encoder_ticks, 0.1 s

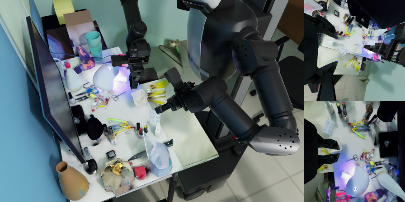R joints 89 -130 -65 -128 -147 1 -72, 352 -147 115, 20 -8 -98, -6 -100 7, 15. L joints -21 65 -30 -154 63 69 -7, 262 74 184, 17 -59 -79, -96 -27 0, 92. Camera 567 702 1047, -23 -60 -77, -93 36 0
3058,569,1306,592,380,2054,1227,15,1806,2791,1709,300,2770,2830,1967,92

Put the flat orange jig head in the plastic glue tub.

3089,574,1324,563,457,1931,1190,16,1806,2791,1709,300,2770,2830,1967,92
